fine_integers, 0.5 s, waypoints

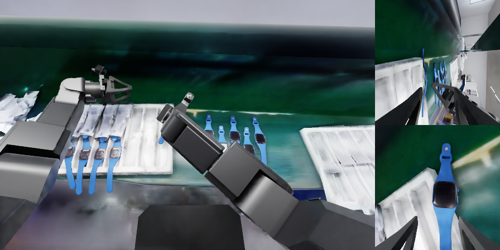R 570 76 69, 58 16 -80, -39 -81 -44, 55. L 639 236 148, 27 -91 -31, -8 -35 93, 42. Base. Camera 220 24 625, 50 -1 -87, -1 -100 1
57043,7641,6913,-25994,7467,-7744,5501,63896,23565,14756,19003,1038,3131,4219,0,0,0

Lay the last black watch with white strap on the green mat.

59469,6057,3439,-25909,8057,-7646,5584,63901,23559,14780,18989,1022,3152,4403,0,0,-5
